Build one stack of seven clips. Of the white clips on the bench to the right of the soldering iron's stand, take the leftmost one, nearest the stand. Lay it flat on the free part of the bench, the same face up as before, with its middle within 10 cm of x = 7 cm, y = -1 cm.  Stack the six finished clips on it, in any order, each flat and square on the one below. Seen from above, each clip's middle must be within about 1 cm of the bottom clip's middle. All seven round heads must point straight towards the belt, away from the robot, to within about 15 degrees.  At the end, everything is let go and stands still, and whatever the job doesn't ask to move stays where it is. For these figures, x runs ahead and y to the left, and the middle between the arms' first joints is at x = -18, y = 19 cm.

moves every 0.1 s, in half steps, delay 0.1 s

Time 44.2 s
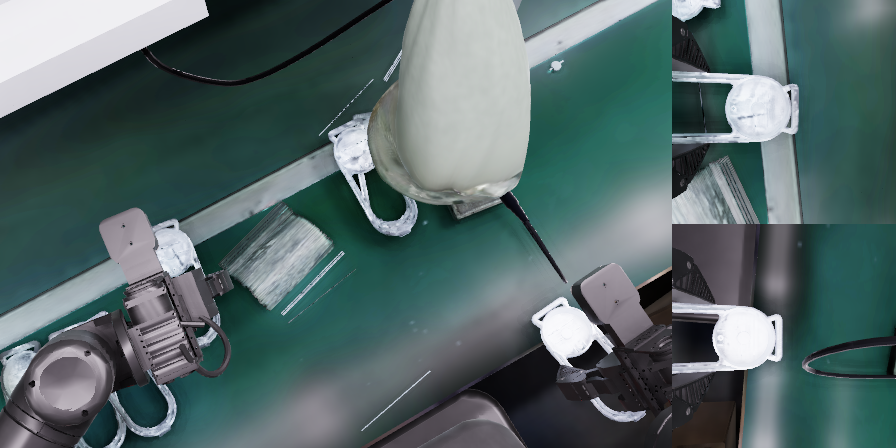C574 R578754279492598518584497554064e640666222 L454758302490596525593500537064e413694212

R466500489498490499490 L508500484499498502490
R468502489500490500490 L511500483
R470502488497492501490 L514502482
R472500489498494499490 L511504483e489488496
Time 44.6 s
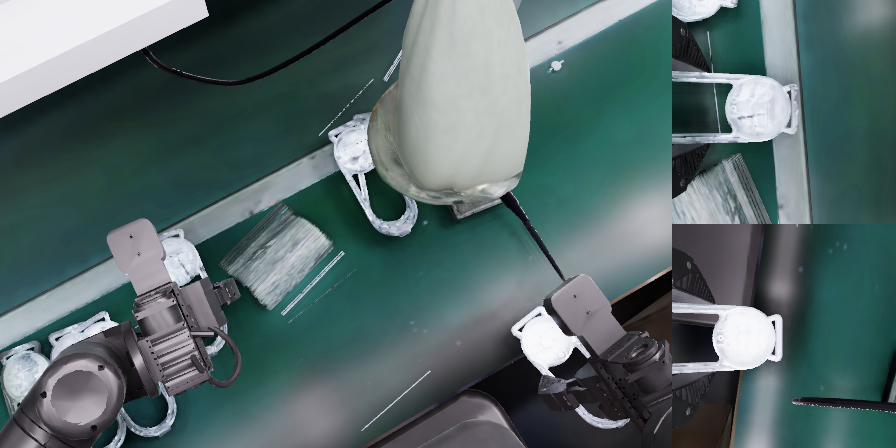C574 R572754277492598516581497559064e641670228 L456758299489596525592500539064e411692211

R471502497 L511504483500498500490e486484497
R468504500501498503490 L510500485
R466504504 L513500484
R468502505503498503490 L509502482
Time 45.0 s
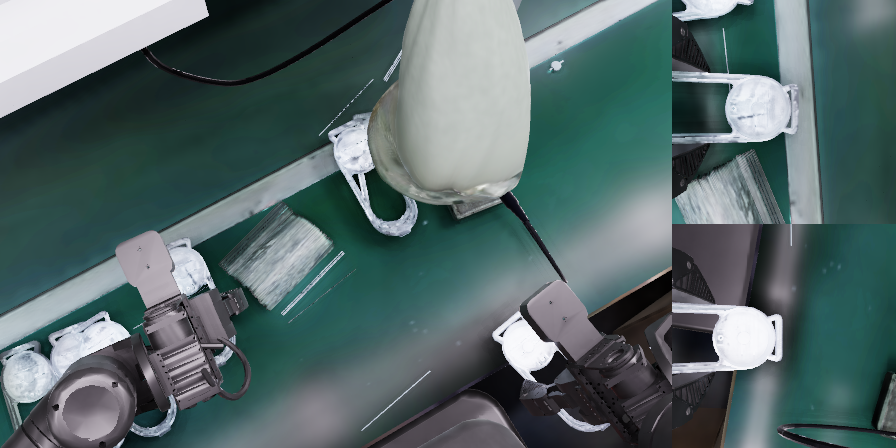C574 R566754276491598517580497561064e640674235 L459758296489596526592500540064e410691210

R468502505 L510504480498498499490
R468502505 L510504480e492488499
R468502505503500503490 L511502483e489486500
R471502504e486528508 L510500487500500500490
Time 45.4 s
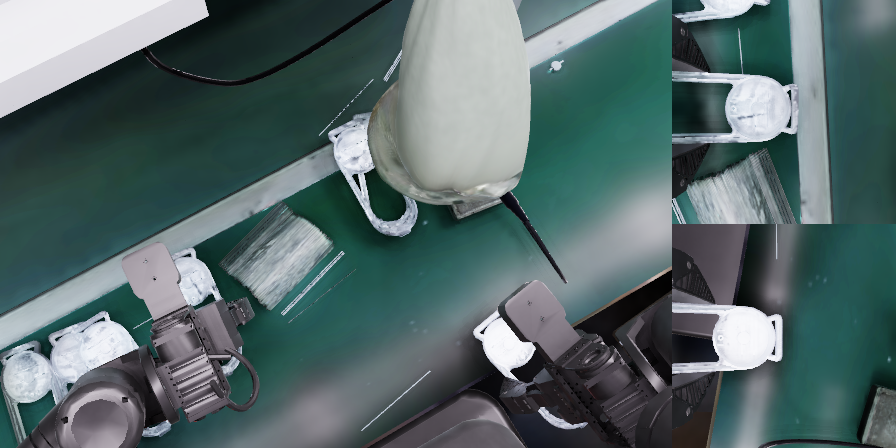C574 R560754277490598518579497561064e639679240 L461759292489596525591500541064e409690209

R472502506503502503490 L510500485
R473502515503504503490 L509502482500498500490
R474502518505504504490 L512504481e493490502
R474504518504504506490 L512504481e492486503
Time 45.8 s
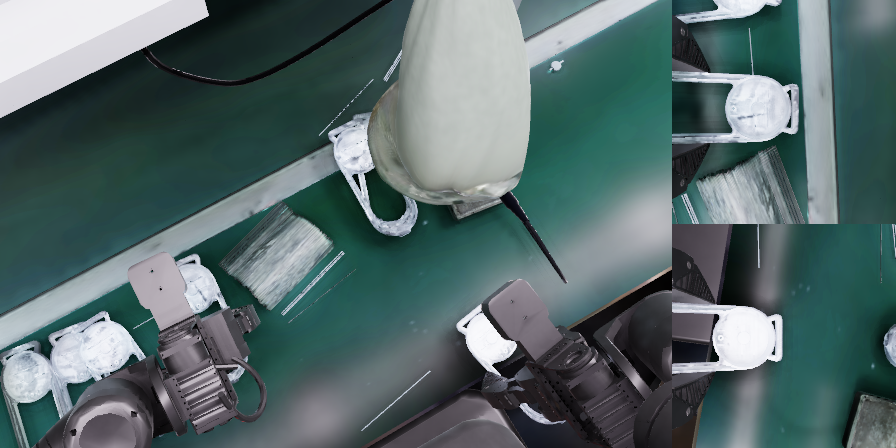C574 R555754280488597522580496560064e636684241 L463759289489596525591500542064e409690209

R474504516502506505490 L508500484499498502490
R474502518503506503490 L510500485
R472502517505504504490 L514502482
R473502515504504506490 L514502482e495492502
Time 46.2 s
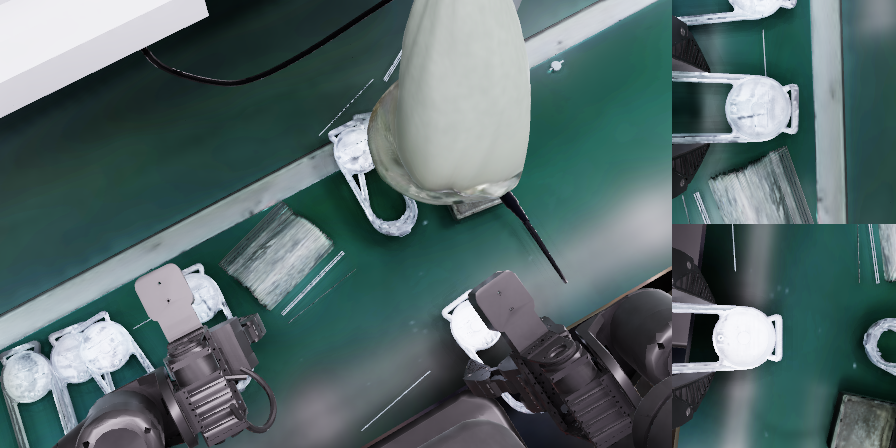C574 R550755283486596525582497557064e633689242 L465758287488596525590500543064e408689209

R474504516502504505490 L512502481498498499490e494488504
R474504518503504503490 L510500485
R476502518505506504490 L511502483
R474502516505506504490 L511502483
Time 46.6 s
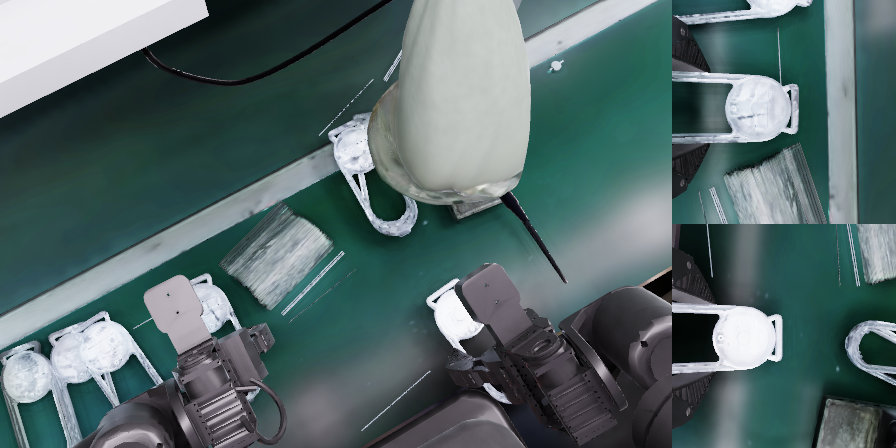C574 R545755287484594529584498554064e629693244 L467758284488596525590500544064e408688209

R477502515503504503490e489512511 L510504480500498500490
R479502515503504503490e490510513 L508502484e494490504
R483502515503502503490 L508502484e494484510
R483504511503502503490 L506500490
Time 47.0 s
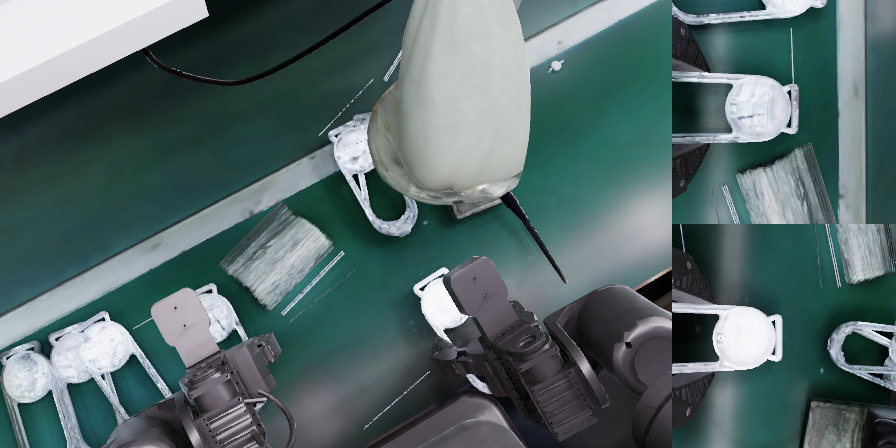C574 R541755290483594531586499551064e627696245 L469759281487596525589500545064e408688209

R486502509 L506502490
R487502506501502503490 L506502491498498499490
R488502508 L506502490
R487502506501502503490 L509502488e496488511
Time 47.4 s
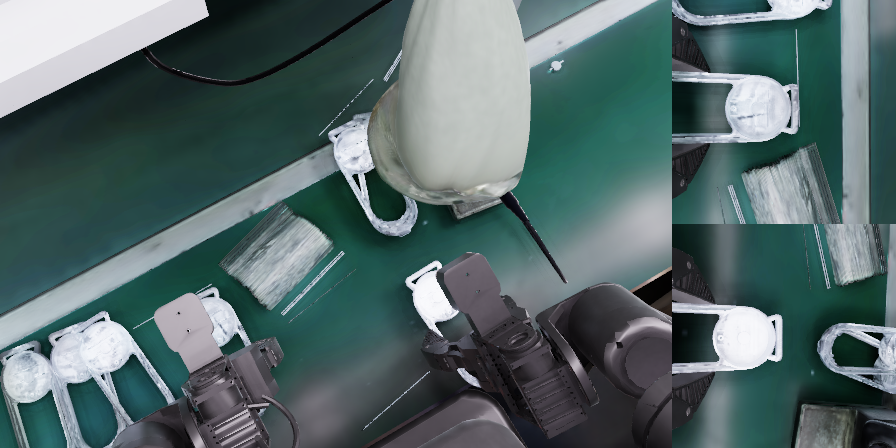C574 R539755291482593533586499550064e625698245 L469759280487596524589500546064e407687210

R489502506 L509500488e495484513
R491502505501502503490 L507498492
R491502505 L507500492
R490502503 L506500491500498500490
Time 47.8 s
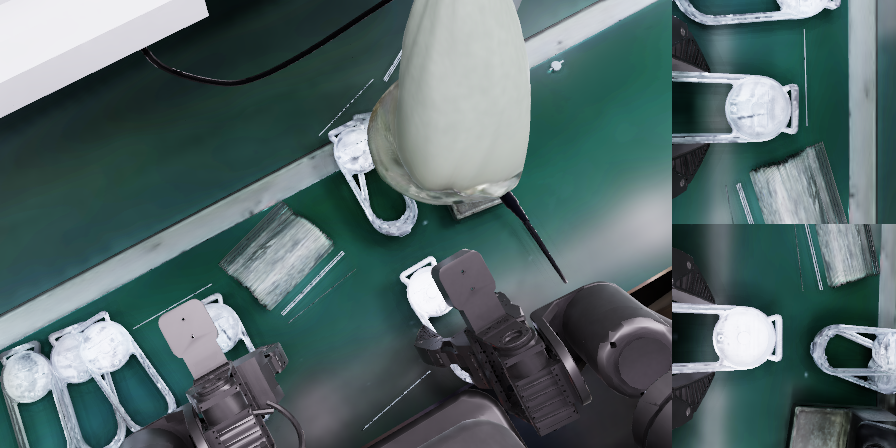C574 R537756293481592534587499549064e624699245 L471759278487596524589500546064e407685211

R491502505500502500490 L506502490
R491502505502502501490 L509502488e497486514
R491502505 L508502490e495482517
R490502505501502503490 L505500493
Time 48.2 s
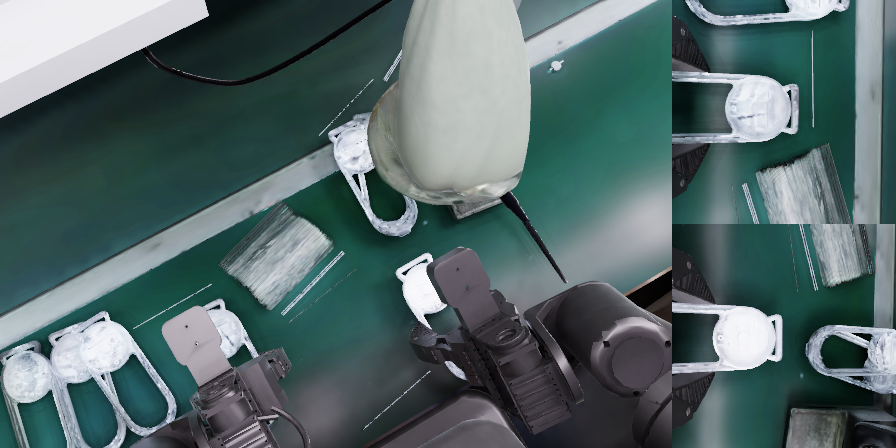C574 R535756294481592535588499548064e622701245 L472759276487596524588501547064e406685212

R490502505 L507500492
R490504503 L507500492
R491502505501502503490 L508502490e499490513
R494502504 L506502491e498486516
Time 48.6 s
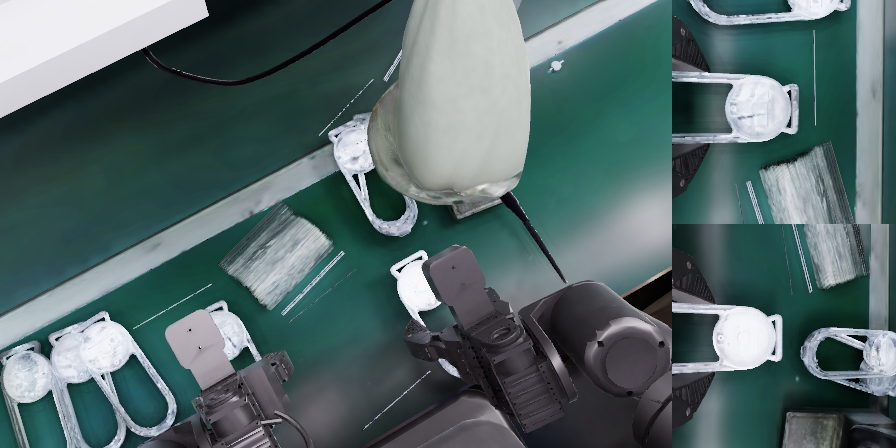C574 R534756295481591536588500547064e621701245 L472759275487596524588500547064e406684213

L503498497
hold
hold
hold
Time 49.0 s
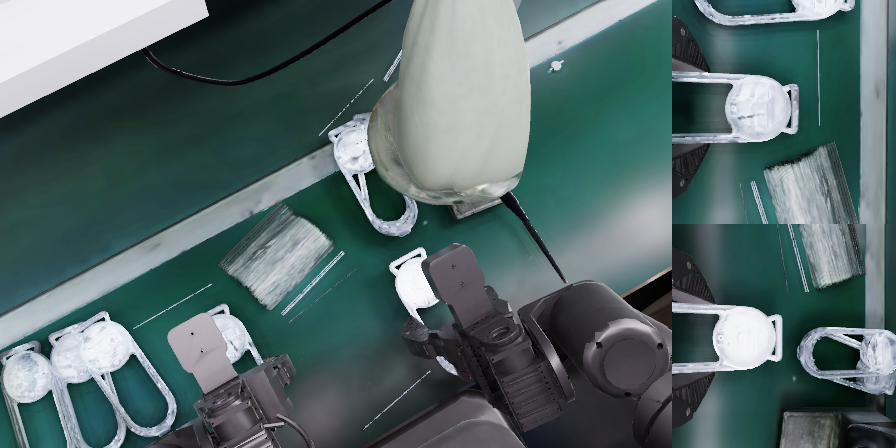C574 R533756296480591537588500547064e621702245 L473759275487596524588501547064e406682214

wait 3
R500512500 L500510500500498500490
R501522498499500497490 L502520501
R504528495 L501526498
R501526498499500497490 L501526496
R501516498498500499519 L501516498500498500519e501496509
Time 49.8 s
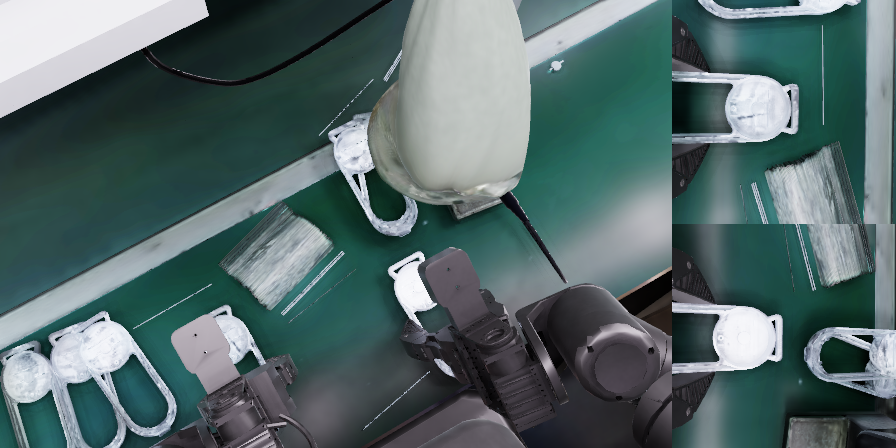C574 R533760295481591536588500547064e620702244 L473762275487596524588500547064e407683215

R500504500498500499519 L501506498500498500519e498492510
R502500501500500500515 L498502499500500500515
R501498503500500500507 L500500500500500500507
hold
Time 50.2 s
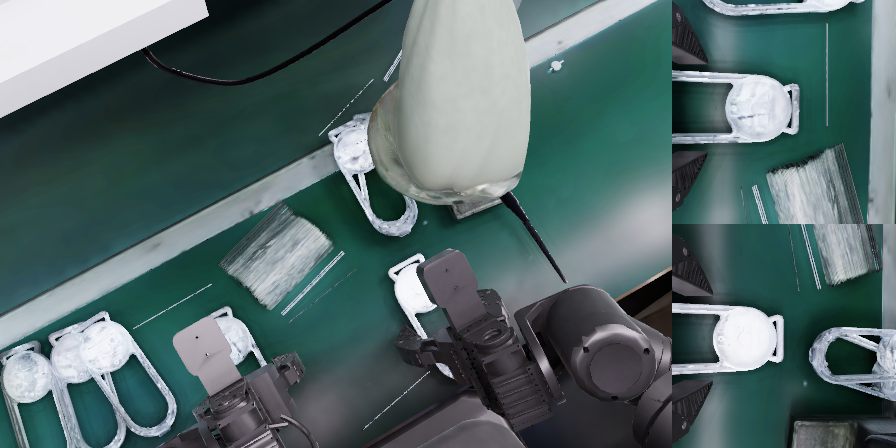C574 R533762295481592535588500547080e620702244 L474763275487596524588500548081e407683216

R502498505
R500498504
hold
hold
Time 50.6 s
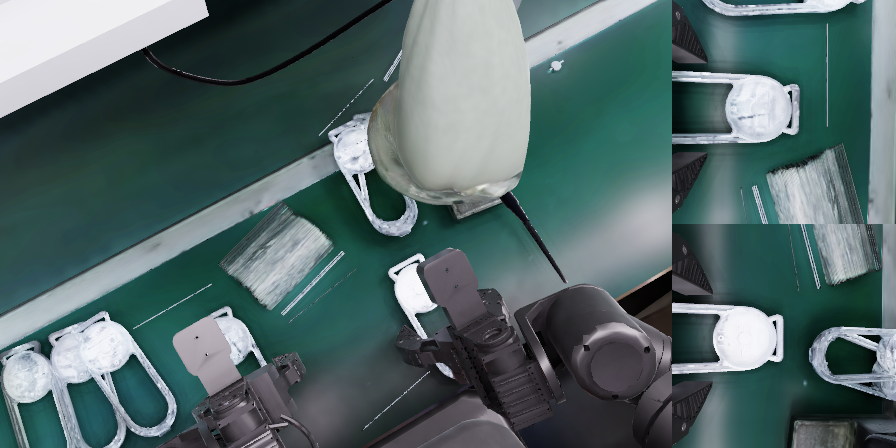C574 R533762295481592535588500547081e620702244 L473763275487596524588500548082e407683216

hold
R500492500 L500488500
R500482500 L500476500
R499476502 L499470502
R499476504 L499470504
R503476497 L497474507503508499500e486466509
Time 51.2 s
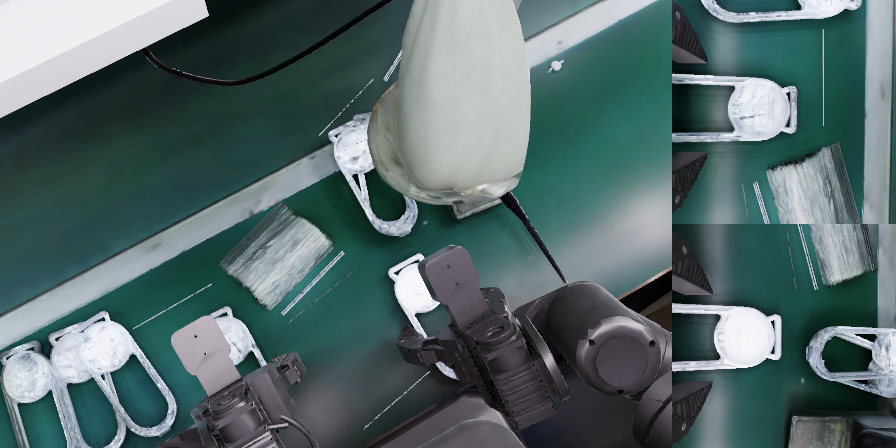C574 R534758295482592535589500547081e620702245 L474759274487596524588501548082e406680216

R509474493500498500500 L496476511505514498500e481456505
R513478488 L492480510504514500500
R518488486497496497500 L496488505504518500500
R521496480495494496500 L498494506507522498500
